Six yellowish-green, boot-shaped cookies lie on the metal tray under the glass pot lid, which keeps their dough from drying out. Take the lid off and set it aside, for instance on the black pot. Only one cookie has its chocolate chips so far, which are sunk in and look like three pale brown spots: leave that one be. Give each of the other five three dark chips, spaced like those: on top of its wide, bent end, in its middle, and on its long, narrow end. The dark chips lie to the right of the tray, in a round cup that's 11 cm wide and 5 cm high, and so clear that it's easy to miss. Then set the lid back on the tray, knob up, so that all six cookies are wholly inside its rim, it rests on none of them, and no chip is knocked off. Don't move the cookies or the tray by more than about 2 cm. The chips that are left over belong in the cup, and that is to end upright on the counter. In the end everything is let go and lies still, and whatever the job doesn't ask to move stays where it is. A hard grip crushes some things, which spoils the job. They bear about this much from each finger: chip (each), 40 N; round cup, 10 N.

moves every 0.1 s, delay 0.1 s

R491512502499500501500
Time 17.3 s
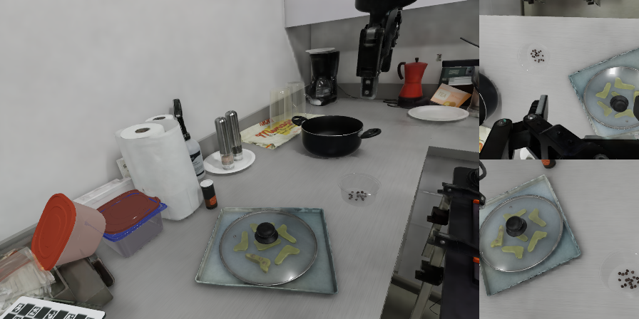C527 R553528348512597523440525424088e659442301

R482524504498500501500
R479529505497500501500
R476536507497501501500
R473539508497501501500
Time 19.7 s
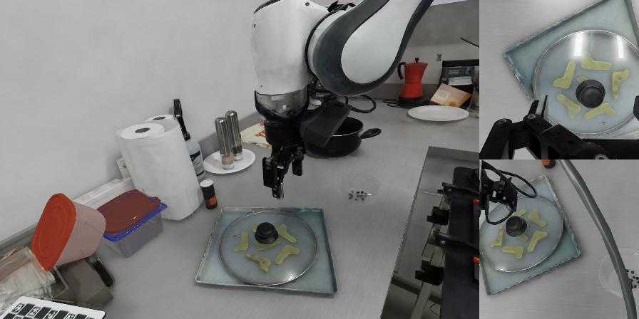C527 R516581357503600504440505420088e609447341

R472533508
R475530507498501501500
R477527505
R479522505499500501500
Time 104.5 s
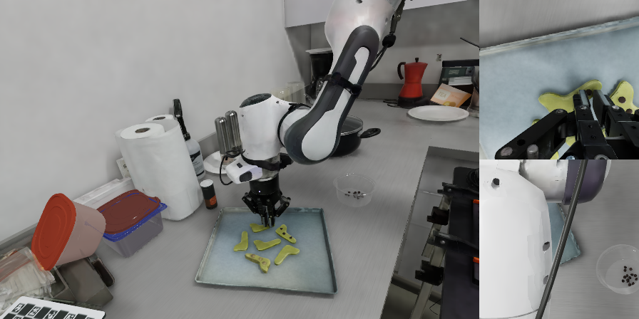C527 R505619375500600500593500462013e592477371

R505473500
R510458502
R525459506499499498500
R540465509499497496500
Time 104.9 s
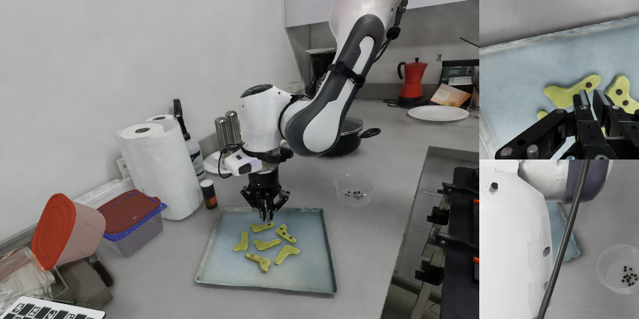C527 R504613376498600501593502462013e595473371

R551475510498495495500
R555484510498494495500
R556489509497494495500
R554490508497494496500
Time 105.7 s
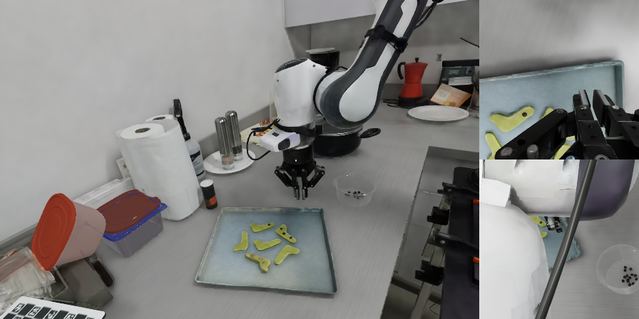C527 R532605383505600501595495469013e612459369

R529491505497496500500
R531490507498496500500
R533490508498495500500
R538490509498495500500
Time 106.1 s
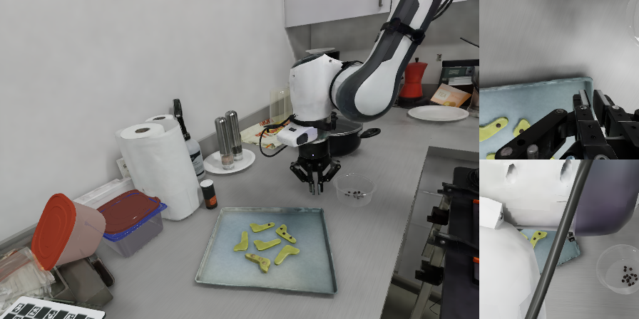C527 R543604386507600500596493472013e617455367

R528490507498496501500
R530490508498496501500
R531489508498495500500
R536489510498494500500
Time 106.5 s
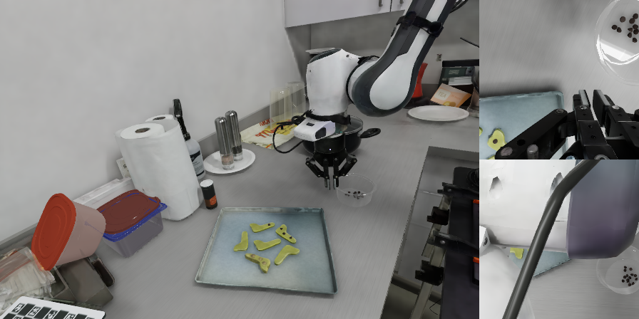C527 R553603389508600499596492474013e622452365

R526490508499495500500
R528490509499495501500
R528490509499495501500
R528490509499495501500
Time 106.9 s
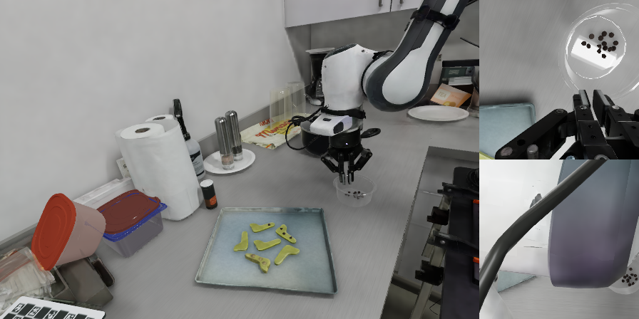C527 R564602391510600498597490478013e626449362

R526491510499496501500
R517497508500496501500
R508503505500497501500
R502507504500497501500
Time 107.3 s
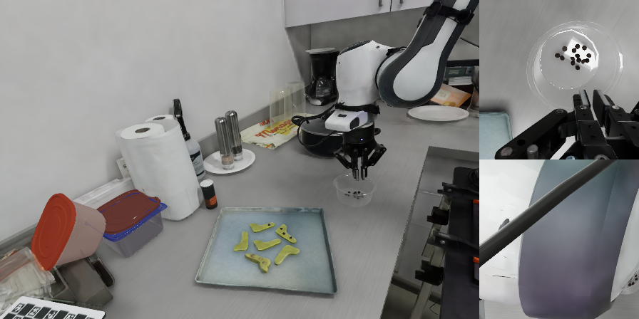C527 R574602393511599498597489480013e629447359

R499509505500497502500
R496510505500497502500
R494511504
R492511504
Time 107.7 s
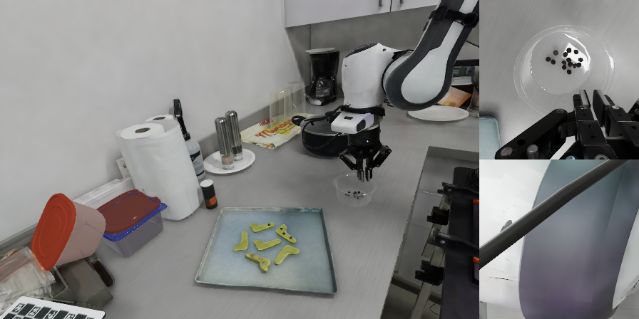C527 R577604394511599499598489482013e630447360

R491512504
R491510504
R489508504
R488505504
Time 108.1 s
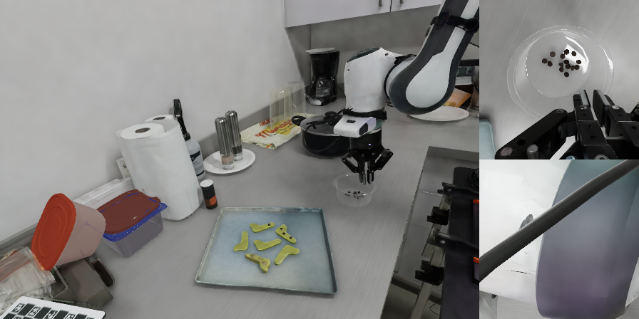C527 R578606394511599499598489483013e630448362

R488504505
R487503505
R488502506
R489502505
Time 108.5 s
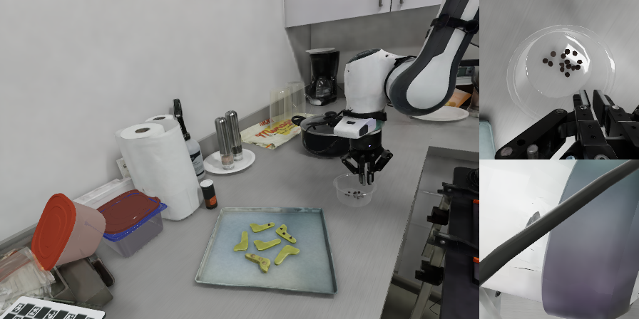C527 R578607394510599499598489483013e630449362

R492502504
R496502502
R499502501
hold
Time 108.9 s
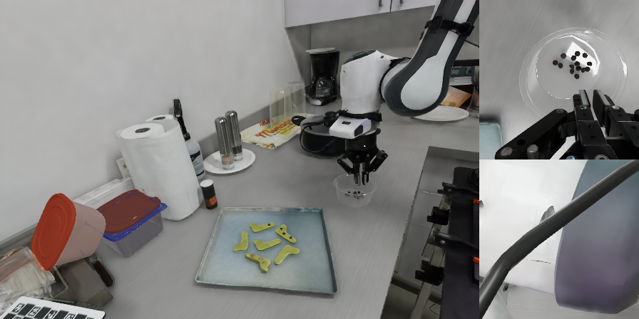C527 R575607395509600498598491483013e629450364

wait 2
R501498500
R501498500
R501498500
R501498500
R501498500
R501498500
R501498500
R501498500
R501498500
R501498500
R501498499
hold
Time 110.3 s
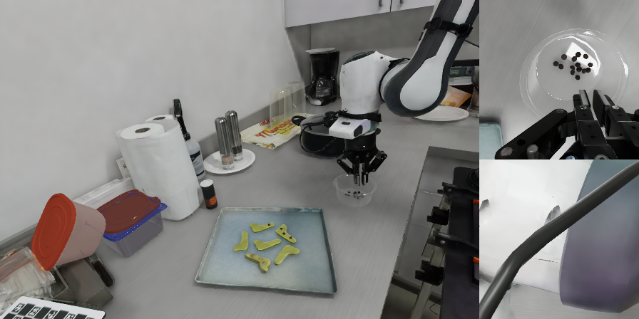C527 R575607395509600498598491483013e629450364

R502500498
R502500498
R502500498
R502500499
hold
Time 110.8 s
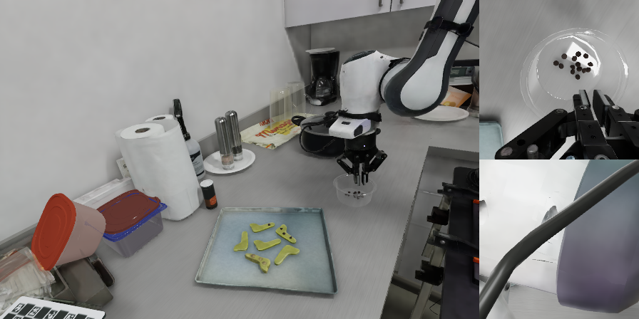C527 R575607395509600499598491483013e629450364

hold
R500509500
R498518500
R498525500
R495529500
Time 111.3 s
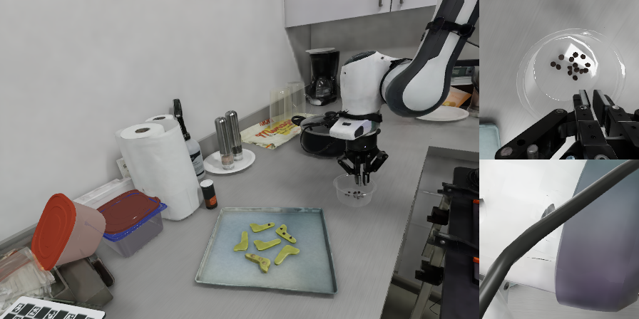C527 R576608395511599500598489483013e628450365

R492526501
R490525502498500503500
R490523503498500503500
R490520503498500503500
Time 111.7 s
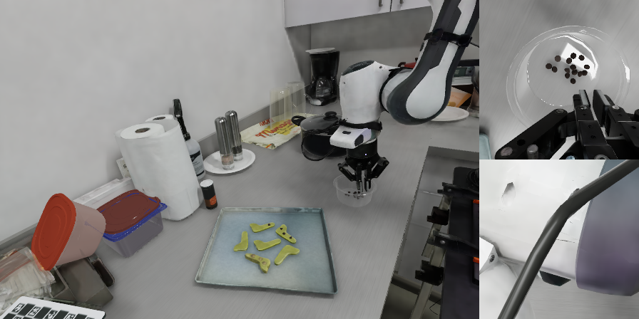C527 R577613394513599499598487482013e626453368

R491519503499500503500
R491518502499499503500
R491518502499499504500
R491518501499499504500
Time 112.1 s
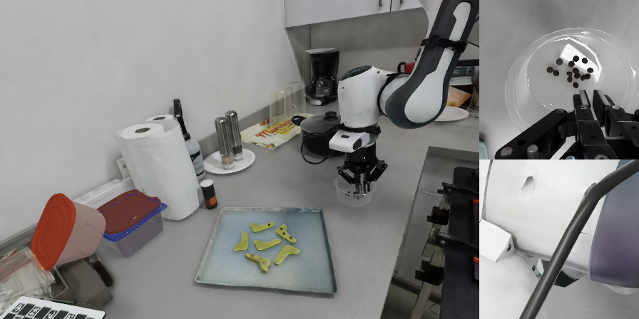C527 R577615394513599499598487482013e625455371

R492518502499500504500
R492517501499500503500
R492516501499500503500
R492514501499499503500
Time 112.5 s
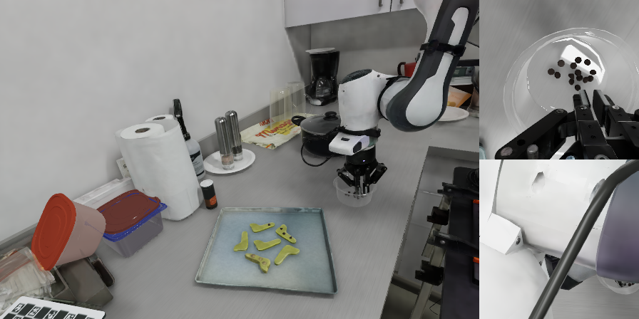C527 R577617394513599499598487482013e625456372

R492513501499499503500
R493513501499499503500
R493512502499500503500
R493512501499500503500
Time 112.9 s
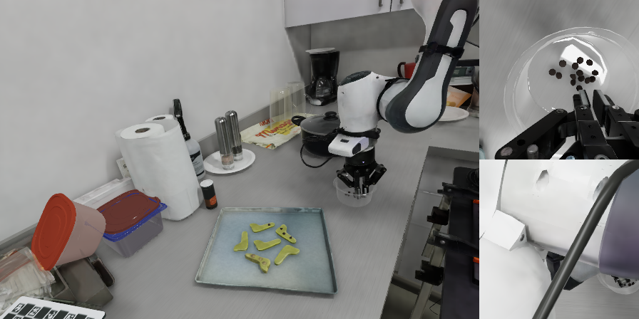C527 R576618394513599499598487483013e624457373

R493511501499500503500
R493511501499499503500
R494510501499500503500
R496508500
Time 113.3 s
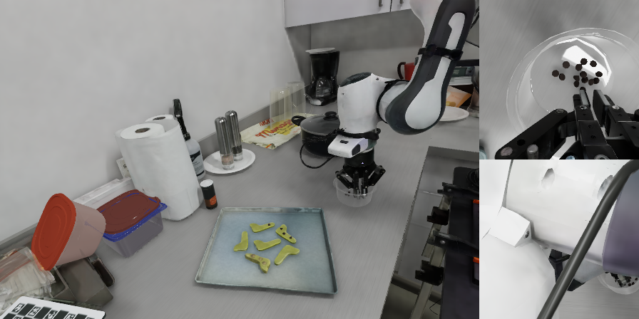C527 R575620395511599499598489483013e624458374

R497504500
hold
hold
hold
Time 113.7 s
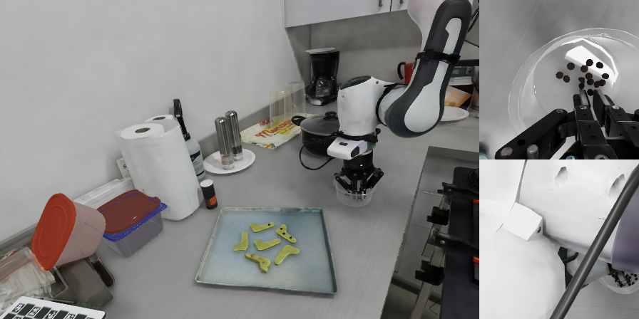C527 R574621395510599498598490483012e623460375

hold
hold
R501499500500500500488
R501499500500500500488
R501499500500500500490
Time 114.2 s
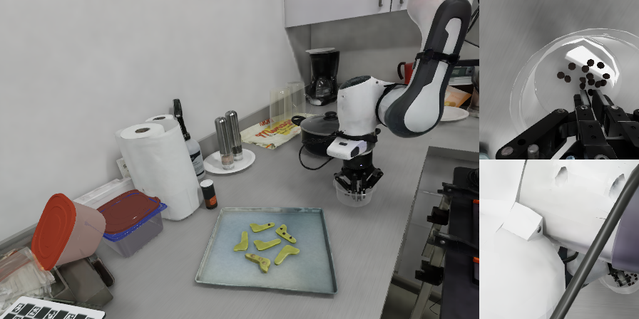C527 R574621395510600498598490483006e623460375

R501499500500500500495
R501499500500500500495
R501499500500500500495
R501497500
R501495500
R501476500
R501458500
R500437500
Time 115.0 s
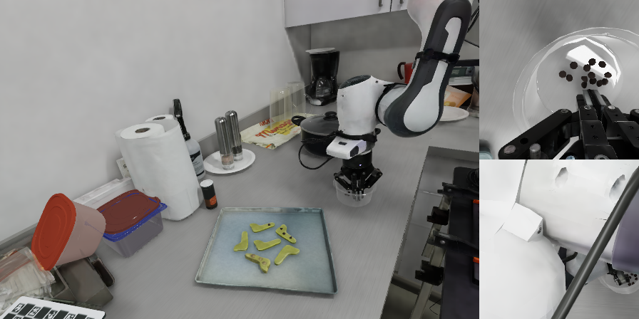C527 R572619395508600497598492481006e625457373

R504423499501498497495
R496435497502504496495
R487453493502510496495
R490474491501510496495
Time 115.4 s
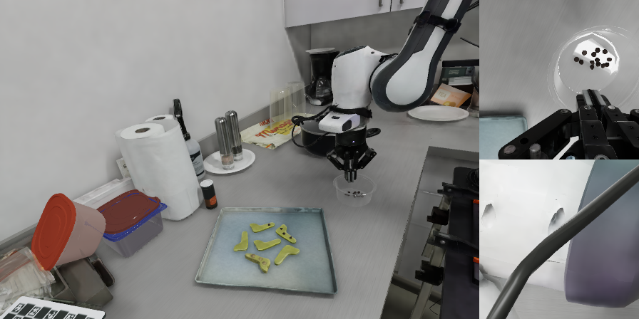C527 R567603396506600498597494478006e628450364

R481489489500513497495
R472497490499516498495
R465500491499517498495
R458503490499518499495
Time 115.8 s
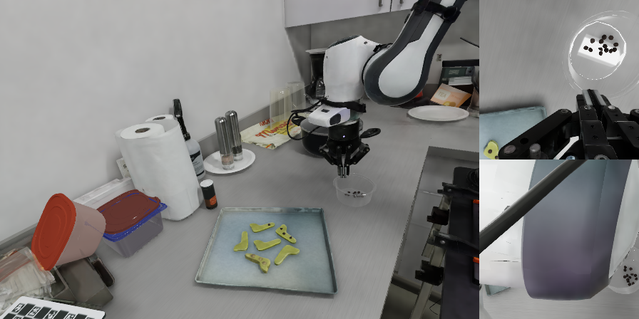C527 R560598393506600500594495466006e626448359

R456505489498519499495
R459507490498518498495
R459508490498518498495
R458508490499518498495
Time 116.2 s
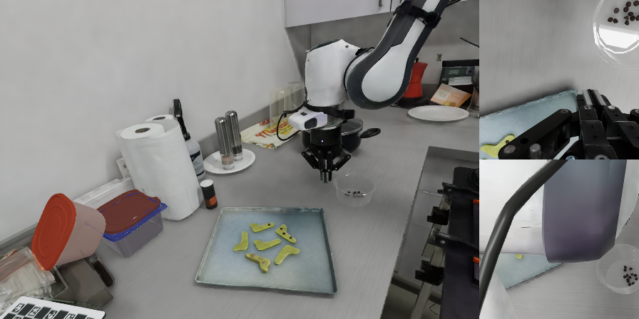C527 R545599389503600499585497448006e620451362

R460508490499517498495
R459508489500518498495
R459509489500518498495
R461509490500517498495
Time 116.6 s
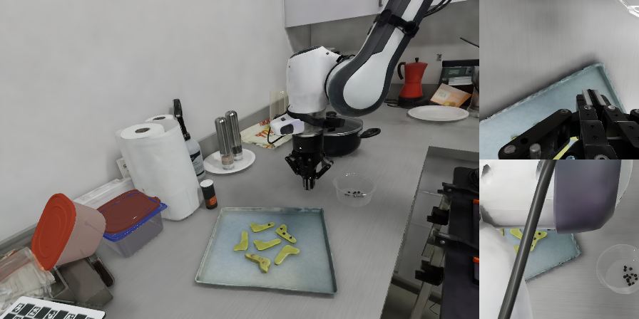C527 R532601385501600498574498433006e613455364

R460509490500518497495
R459509490501518497495
R460509491501517497495
R459509490501517498495
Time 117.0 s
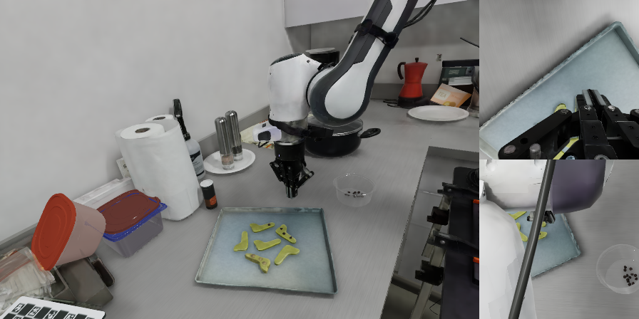C527 R519602380500600498561499421006e605460365

R458509490501518498495
R461509492501518497495
R462515492501517497495
R465520493501516497495
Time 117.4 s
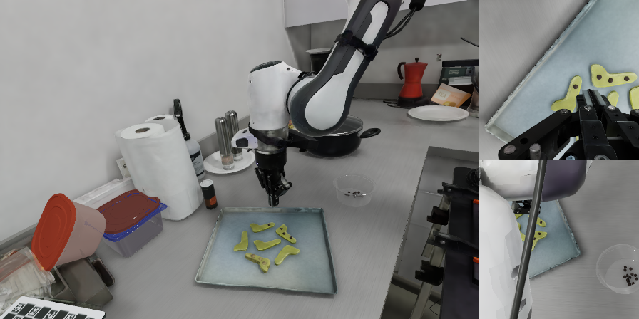C527 R508604377498600499548500412006e598464364

R470523494501514497495
R481526498500510497495
R491526502500505497495
R497524505500503497495
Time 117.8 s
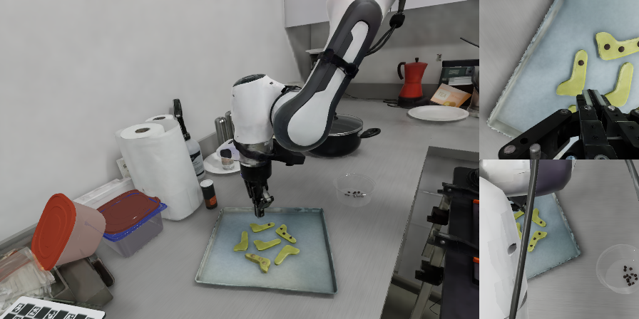C527 R499609373498600499537500407006e591470363

R500521506501501497495
R500517505
R499514503
R498513502
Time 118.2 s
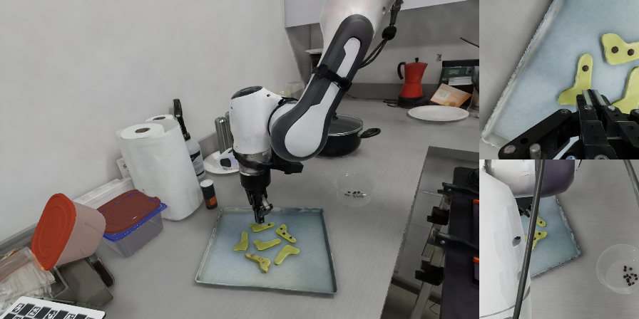C527 R499615374499600499536499407006e588474365

R498512503
R499513503
R499511503
R499508503
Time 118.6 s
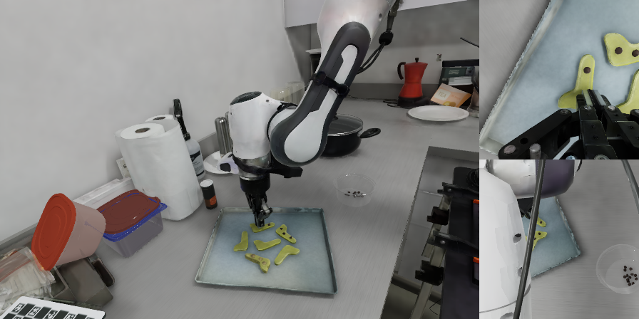C527 R499618374500600499536499407006e587476365

R499505503
R499503503
R499502502
R500502502
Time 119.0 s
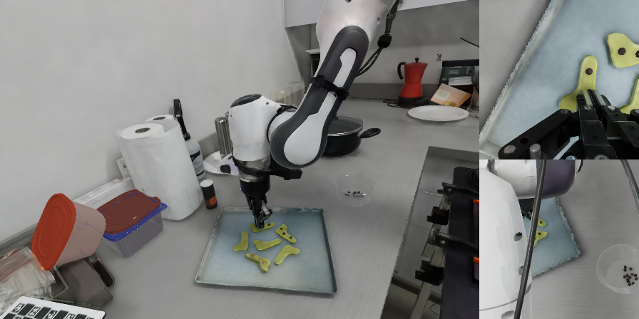C527 R499619374500600499536500407006e587477365

R500502501
hold
hold
hold
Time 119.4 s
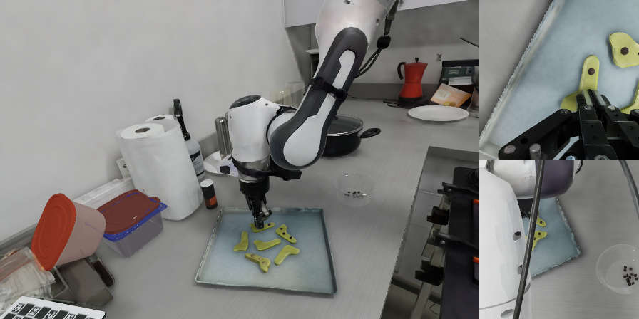C527 R498619374500600500535500407006e586477365

hold
hold
R501499500500500500514
R501499500500500500507
R501498500500500500507
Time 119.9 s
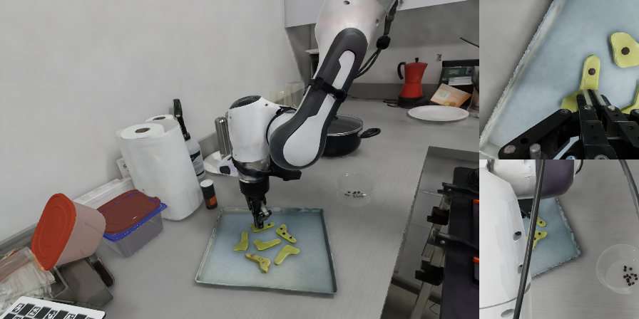C527 R498619375500600500535500406010e586478365

R501497500
R501492500
R501488500
R506470501
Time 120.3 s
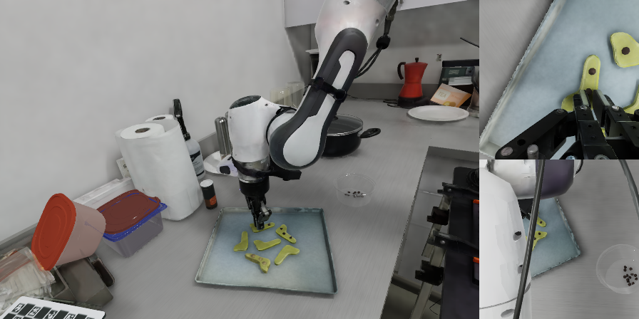C527 R498619375500600500535500406012e586477365

R511453503
R526452507499508500500
R542457510499514500500
R546470508498515500500
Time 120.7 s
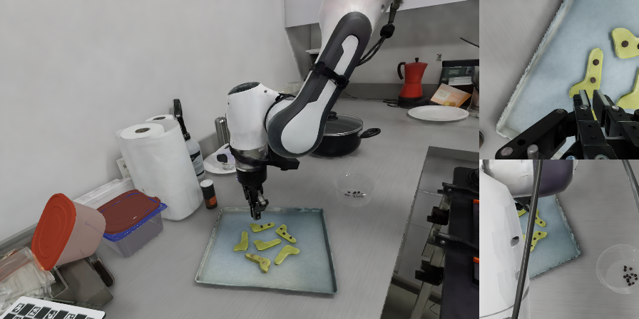C527 R498611377498600502532502405012e590473364

R551480508498516500500
R551486507498517502500
R549489507498517503500
R551489510498518504500
